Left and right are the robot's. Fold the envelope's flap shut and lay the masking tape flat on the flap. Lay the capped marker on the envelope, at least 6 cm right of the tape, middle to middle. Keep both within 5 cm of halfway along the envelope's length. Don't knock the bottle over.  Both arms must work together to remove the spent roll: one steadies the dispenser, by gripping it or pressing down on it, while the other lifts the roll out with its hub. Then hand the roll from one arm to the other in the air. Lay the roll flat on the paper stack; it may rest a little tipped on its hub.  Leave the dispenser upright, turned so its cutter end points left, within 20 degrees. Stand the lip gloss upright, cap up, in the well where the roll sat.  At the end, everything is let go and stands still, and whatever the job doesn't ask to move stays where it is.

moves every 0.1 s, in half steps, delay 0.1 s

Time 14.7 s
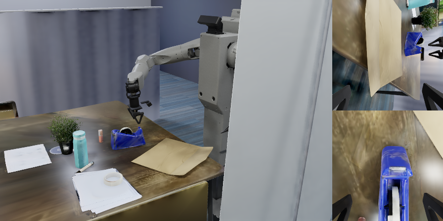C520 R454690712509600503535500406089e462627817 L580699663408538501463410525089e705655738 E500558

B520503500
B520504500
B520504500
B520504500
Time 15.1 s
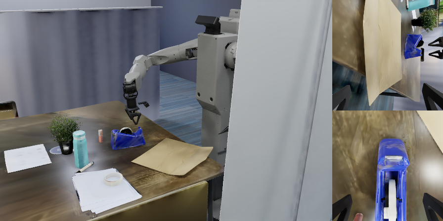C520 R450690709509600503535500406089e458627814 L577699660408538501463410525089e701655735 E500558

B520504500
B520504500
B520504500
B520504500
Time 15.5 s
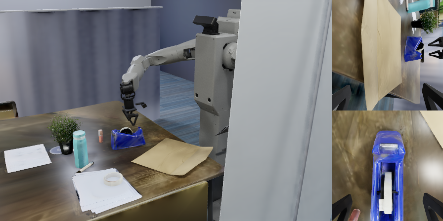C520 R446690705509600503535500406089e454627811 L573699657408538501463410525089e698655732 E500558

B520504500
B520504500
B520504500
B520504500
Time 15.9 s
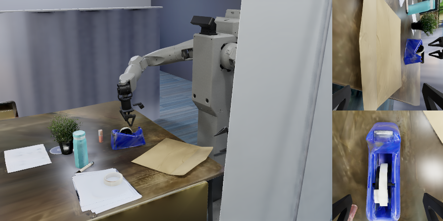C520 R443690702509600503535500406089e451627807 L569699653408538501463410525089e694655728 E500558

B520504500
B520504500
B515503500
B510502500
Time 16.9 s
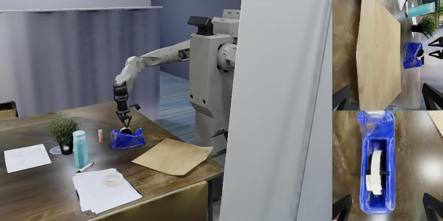C520 R438690698509600503535500406089e446628803 L565700649408539501462411525089e689656723 E500558

R496562524 L447542499501506488500
R499578526 L439536494498508489500
R499552519 L460518494499506494500e496518443
R504546508 L465512498e501508450
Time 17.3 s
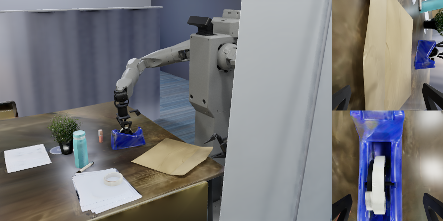C520 R438702700509600502534499406089e448631805 L556708649412547504456414527089e684663718 E500558

R504552501e505512493 L466522500
R503548500 L458530497
R503536502 L446522501
R503514495498500499467 L455490498e486516471
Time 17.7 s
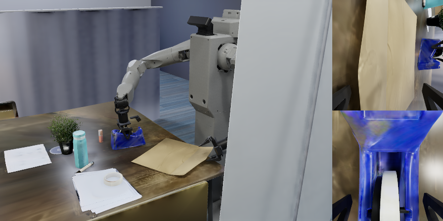C520 R438711703509600503534500406089e449634806 L549713650412548506456415527089e683666711 E500558

R501504496500500500467 L468464500e499502470
R498500499500500500481 L474446506
R501498496498500499486 L474438513
R500478497498500499486 L467442519
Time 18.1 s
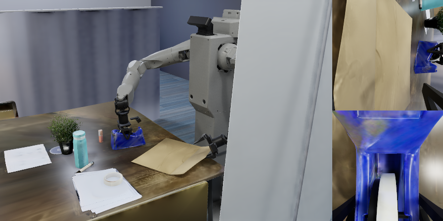C520 R438712703509600503534500406071e449634805 L543708651413548505455415527089e681669707 E500558

R500460497498500499486 L460444523e491508484
R496458502500510500490 L452452523e486512478
R500462500498520499490 L448458529
R488466499496530502490 L446466525
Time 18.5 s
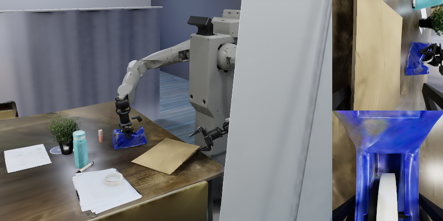C520 R441712703511599504531501405071e449634806 L536700655413548505454415527089e678671706 E500558

R481470503496536502490 L443472529
R481472506496540502490 L442484530
R485474507497540500490 L442492528
R489476505497538500490 L443504526
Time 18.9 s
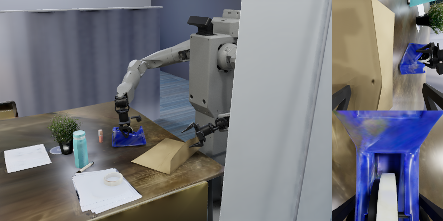C520 R439711706511599501505501400071e450634810 L526697662412548506455415527089e671676705 E500558

R489474502496538502490 L445512523
R489474502496538502490 L452530523
R487472501496540502490 L456534521
R486474502496540502490 L461542517
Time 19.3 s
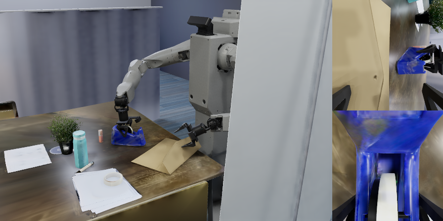C520 R438711709510599499477502403071e451635814 L516701668412548506455415528089e664682706 E500558

R489474502494538501490 L465546515
R491474503494538501490 L476544510
R489474505497540500490 L484540506
R489474502496540502490 L488534504
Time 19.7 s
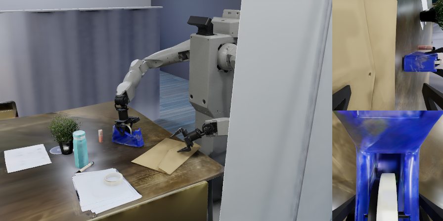C520 R437711712510599497451502413071e453636818 L510710671412547506456415527089e659684707 E500558

R490474500496538502490e511508520 L491532503
R492474501496538502490e512510518 L492488501
R493478503496538502490 L494450501
R498488503497528500490 L482438505493506503500
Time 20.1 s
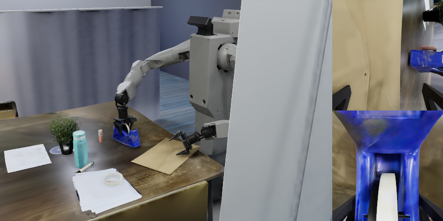C520 R436710714507600494428501431071e455638821 L509713671413548505455415527089e658685707 E500558

R494490498496518499490 L469438510490514508500
R492498490494510501490 L465462505481524509500
R489508488496504502490 L467478506476530510500
R490504490498500503520 L467492502474532509500
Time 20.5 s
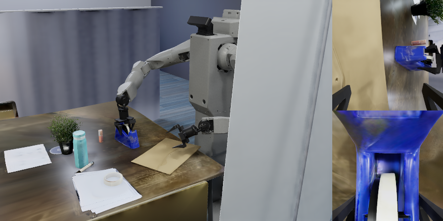C520 R437712716507599493421502439071e456639823 L504703673411544511463415539089e655687701 E500558

R488502496498502503520 L464498502475532507500
R487476498491502499516 L461498504474532509500
R496450502485500490500 L459498503473530511500
R493430507477500484500 L460500501474530509500
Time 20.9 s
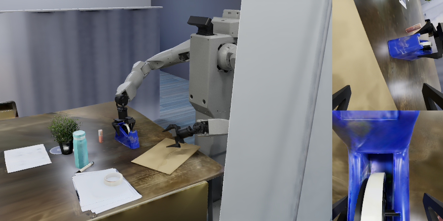C520 R435710714508599488420500440089e457639824 L497703675412541524480422559089e651687684 E500558

R486428520475502483500 L461500500475530507500e463488399
R486454520484502489500 L475496494484518506500e475486421
R497468522485500487500 L473496493483518507500
R500464522478498480500 L468498497480524508500
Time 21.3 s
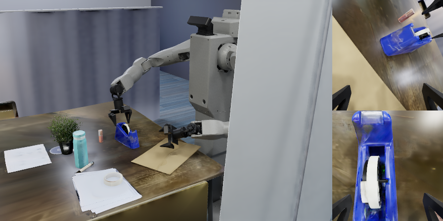C520 R432697716517595473419498441089e458634832 L490703677415540534496431572089e644686668 E500558

R497462518477500481500e518496537 L462506510475532507500
R491468520483502486500e517496531 L453492497473530511500
R493490520493502493500 L455492488473528511500
R502504511 L456494494473530511500e438474420
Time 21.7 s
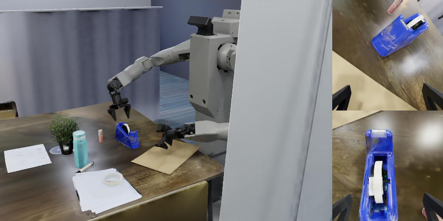C520 R431689717527587459420498440089e461634837 L483704680421541545516443580089e635684656 E500558

R503502502 L457496499473530511500e435472425
R504498498 L455496498473532511500
L451492493473530511500
L449490493472530512500
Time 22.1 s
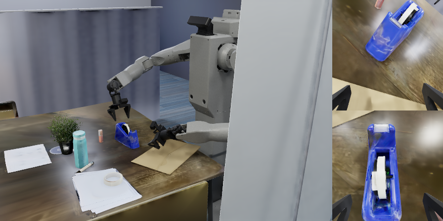C520 R431690719528587460419498441089e461633839 L477705682429545554537458583089e624680644 E500558

L451490497474532513500
L452490498475530512500
L452490496475528512500
L452488498476528513500
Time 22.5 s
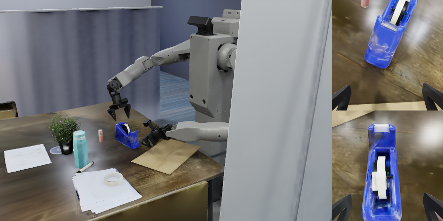C520 R431690719528587460419498441089e461633839 L469706683439550561558476578089e611676635 E500558

L466488500487518508500
L470488501488514506500
L475494504487516505500
L478502504487516505500
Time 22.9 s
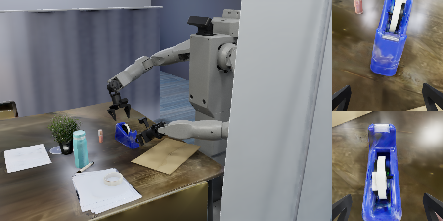C520 R431690719528587460419498441089e461633839 L463705683445554563570488571089e601672631 E500558

L476490503491512506500
L477488501492512504500
L480492501492512504500
L481494503491512506500
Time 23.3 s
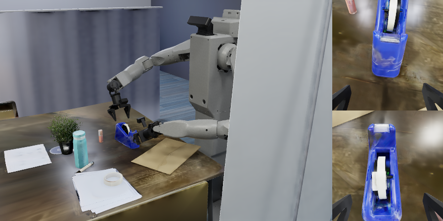C520 R431690719528587460419498441089e461633839 L460706684449557564576495565089e595670629 E500558

L482496505491512506500
L488496504493508503500
L492494501
L497494500
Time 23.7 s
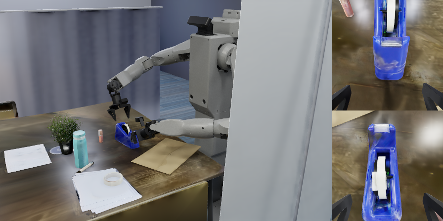C520 R431690719528587460419498441089e461633839 L457706685452559564580500560089e590669628 E500558

hold
hold
R508508499500498500486 L493508517
R519518497500498500486 L485516531503502500500
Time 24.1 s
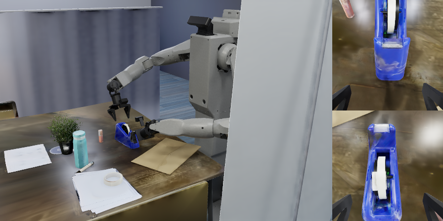C520 R431690719528587460420498441086e461634839 L457706685452559564580501560089e590669629 E500558

R523526494501498498478 L479522544
R527532492501498498487 L477524547
R524536487500500500481 L476526542
R520540482500500500489 L475526539
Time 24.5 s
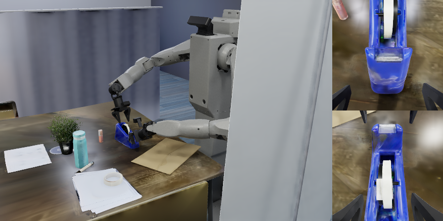C520 R435695718529587460420499440057e462636838 L453710692453559566581500559089e585671633 E500558

R517536485501500498494 L476526534
R512532486 L477524533
R502516494500502500461 L486512520499502502460
R498506499500502500461 L494502508499500502460
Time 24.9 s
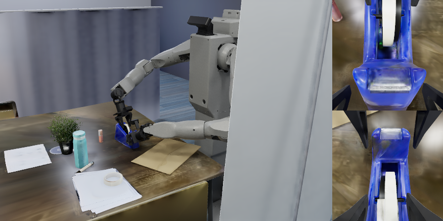C520 R439702715530587460421499439041e463639836 L449715698453559566581500558082e580673637 E500558

R498500499499500502475 L499496502500500500473
R500498500500500500488 L502500501501500498486
R499498502500500500489 L500498500500500500486
R499498502500500500489 L501498498500500500486
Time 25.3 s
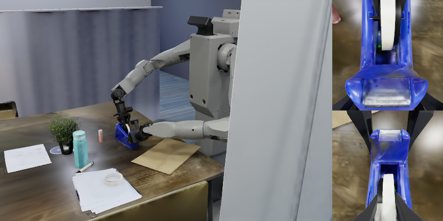C520 R439702714530587460421499439021e463640835 L448716700453559566581501558062e580674638 E500558

R500476500
R500454500
R497438500
R503430502
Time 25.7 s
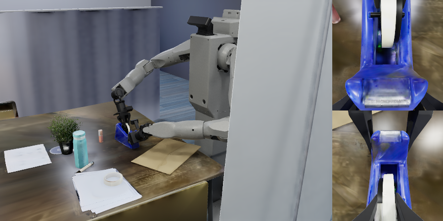C520 R439700715530587460421499439021e462639836 L448716700453559566581501558062e580674638 E500558

R500426500
R498428499
R497428500e497484505
R496428499e495486504
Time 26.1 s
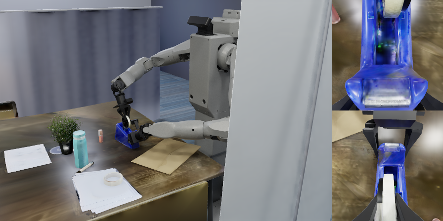C520 R440687715531587460421500439021e461635838 L448716700453559566581501558062e580674638 E500558

R505448496492496504490 L500498500500500500527
R513468499487490508490 L500500500500500500527
R513480499476484513490 L513482482500500500521
R512490501474482513490 L525468464
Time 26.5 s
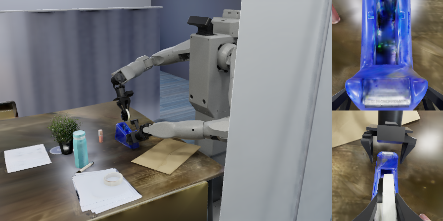C520 R440676713528585455424491436021e461632840 L449716699453559566581500558086e580673637 E500558

R512500504475484512490 L529450455502502497500
R514498500475484512490 L523440453503504495500
R512496501482488509490 L515448469e512484479
R512496501482486509490 L497440483509510494500e481482489
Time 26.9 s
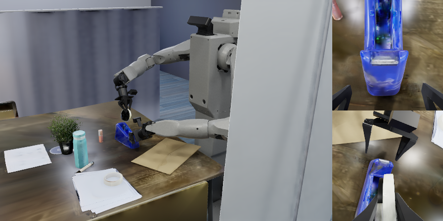C520 R442676713527578443433472431021e464631845 L454708691456559568583497556088e584670632 E500558

R509492497474482513490 L491438499519520484500
R513494499471482517490 L480428508521524480500
R513498502472482515490 L465416505519520484500
R516496501472480515490 L464412506519520484500
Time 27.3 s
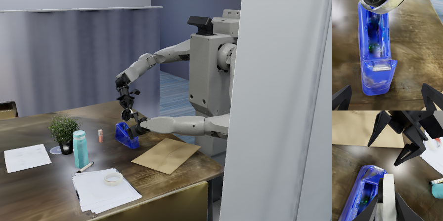C520 R444675711527569433446453430021e467630849 L455697691473554580588480543088e577666630 E500558

R513494499474482513490 L467420509518520485500
R509496501484490509490 L474448506510512492500
R507496500487492508490 L480460508510512492500
R507492497484490509490 L487460508512514489500
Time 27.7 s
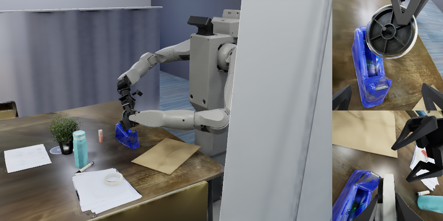C520 R446675711529560426458439433021e469629852 L449682691487547587590469530088e564659630 E500558

R508494499485490507490e509508504 L484466506510510490500
R506496499488492506490e508508503 L484464509507508493500
R506500499493496503490 L488472506505506496500
R506502502494496501490 L489478505504504498500
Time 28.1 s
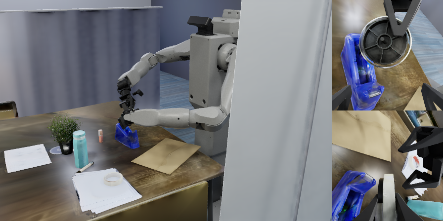C520 R447674711531555422465431437021e470630853 L448678692497541591590461521088e558657631 E500558

R503496500493496503490 L492482504505504496500
R501498498493496503490 L492480504505504496500
R500498500493496503490 L491480506503506495500
R500498500493496503490 L493478507503506495500
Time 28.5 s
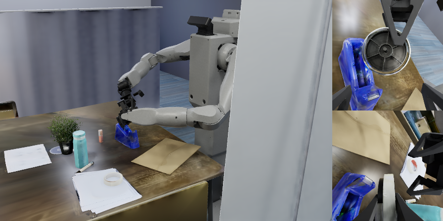C520 R448674711532552421468427439021e470630854 L447675692501539592589458517088e555655632 E500558

R503498500495496504490 L491478506504504498500
R500496500495498504490 L494484505e487476491
R498494499 L495492504e491478489
R498496499 L495494497
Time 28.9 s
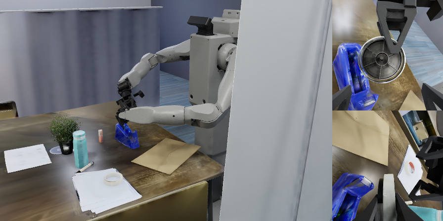C520 R449675711533550420471425441021e471630854 L447673694505536593588455512088e553653632 E500558

R498494499 L493490493
R498494499 L496494495
R498496499 L497496498
L498496499
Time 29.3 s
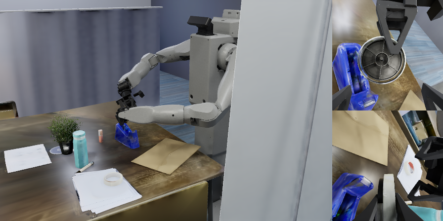C520 R448674711533550420471425441021e471630854 L447672694505536593588455513088e552652632 E500558

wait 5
L495502514504508505500
L488504528506516512500
L483508542507522515500
L484506557507526517500
L490502542505518511500e461480521
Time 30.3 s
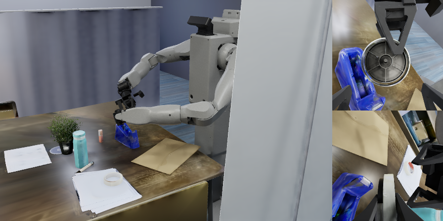C520 R448674711533550420471424441021e471630854 L444674696511533594593463502088e547651635 E500558

L495502535503506502500e479482505
L498500523
L499502519500500503500
L501504516
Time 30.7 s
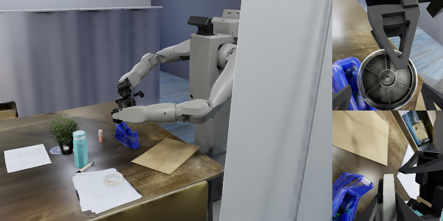C520 R448674711533550420471424441021e471630854 L443675704515532593594466496088e543649638 E500558

L503502519
L503504519e496488495
L506504523e495486494
L506506519
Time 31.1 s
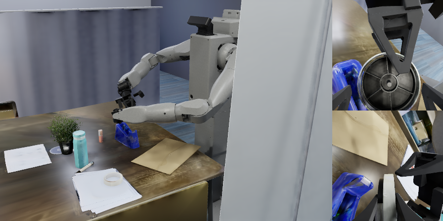C520 R448674711533550420471424441021e471630854 L444677706515532594594466496088e542649638 E500558

L500494514
L501496516
L504498512500502500479
L503500509501502498479e497492498
